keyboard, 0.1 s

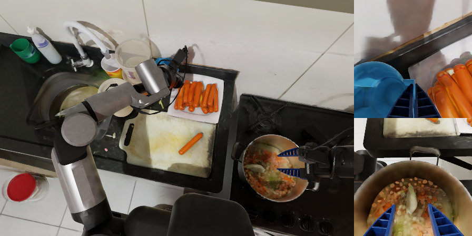R 365 756 129, -63 76 12, 19 0 98, 43. L -5 791 511, 26 76 59, 83 14 -54, 2. Camera 1026, 0 93 36, 100 0 0

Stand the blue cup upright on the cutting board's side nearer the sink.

L> a1 x2
